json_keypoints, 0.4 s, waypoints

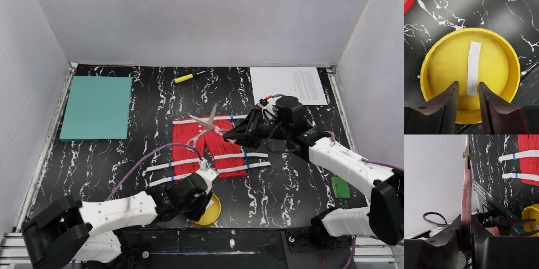R 272 -44 207, 39 84 -38, -20 -33 -92, 9. L 120 53 32, 32 -52 -79, -70 -69 17, 24. Camera -171 92 945, 52 -7 -85, -10 -100 2
{"right": {"points": [225.3, -144.5, 252.6, 275.2, -39.2, 220.3, 269.3, -48.7, 193.4]}, "left": {"points": [82.4, 115.3, 126.8, 105.0, 37.7, 35.3, 135.8, 68.2, 27.7]}}

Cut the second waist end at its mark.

{"right": {"points": [235.6, -159.0, 271.2, 288.0, -51.5, 256.5, 286.6, -55.4, 236.9]}, "left": {"points": [92.5, 114.0, 181.1, 118.4, 28.7, 97.8, 147.9, 60.3, 86.5]}}
